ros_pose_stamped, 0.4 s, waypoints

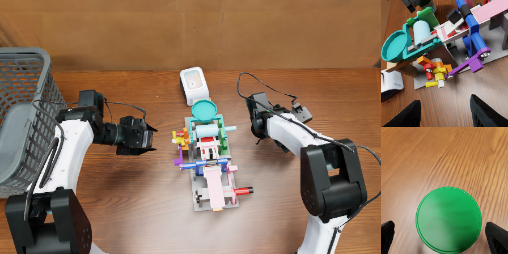R 434 -297 85, 30 -71 -63, -93 -37 -3, 95. L 349 147 194, 15 -79 -60, -93 9 -36, 48. Camera 20 36 866, 48 0 -88, -2 -100 -1
right_pose: {position: {x: 0.4340, y: -0.2969, z: 0.0854}, orientation: {x: 0.746, y: -0.511, z: 0.361, w: 0.229}}
right_gripper: {position: 0.0953}
left_pose: {position: {x: 0.3495, y: 0.1467, z: 0.1942}, orientation: {x: 0.540, y: -0.712, z: 0.403, w: 0.198}}
left_gripper: {position: 0.0484}

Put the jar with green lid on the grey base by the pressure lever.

right_pose: {position: {x: 0.4327, y: -0.3131, z: 0.0690}, orientation: {x: 0.751, y: -0.510, z: 0.347, w: 0.234}}
right_gripper: {position: 0.0962}
left_pose: {position: {x: 0.3496, y: 0.1465, z: 0.1941}, orientation: {x: 0.539, y: -0.712, z: 0.403, w: 0.199}}
left_gripper: {position: 0.0482}
